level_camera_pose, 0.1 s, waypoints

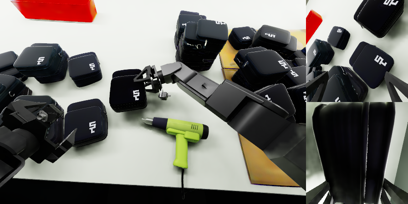R -58 468 352, -95 26 -19, -26 -97 -6, 66. L -246 329 135, 4 64 77, 67 55 -50, 95. Base. Camera 547, 0 87 50, 100 0 0
R485617338405526481474403494066 L439582284504564577567555450095 B500500500

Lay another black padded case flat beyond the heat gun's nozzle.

R485618338405526482475403494042 L438582284504563577566556450096
